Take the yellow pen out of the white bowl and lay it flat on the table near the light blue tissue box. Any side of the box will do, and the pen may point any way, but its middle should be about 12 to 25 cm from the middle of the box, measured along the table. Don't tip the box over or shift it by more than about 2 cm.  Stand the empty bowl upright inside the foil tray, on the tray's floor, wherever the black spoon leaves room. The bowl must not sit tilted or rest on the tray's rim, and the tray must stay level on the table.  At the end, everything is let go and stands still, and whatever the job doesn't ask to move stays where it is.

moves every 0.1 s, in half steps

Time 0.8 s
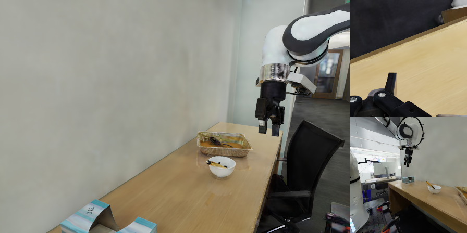C513 R572557407488594468423471444087e678468363

R445544612480570484500
R446544613481570485500
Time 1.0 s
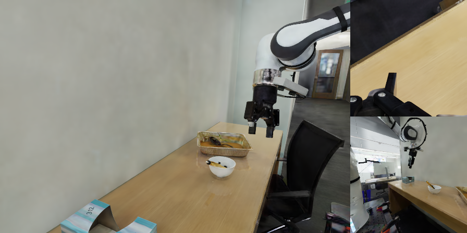C513 R569561415486593466413472459087e672468368

R446546613481570485500
R448548612482570484500
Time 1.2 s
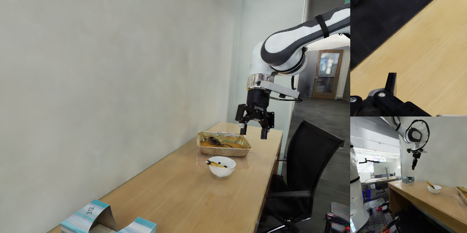C513 R566565423484592465406474476087e666468372

R448548612482572484500
R448550612482572484500
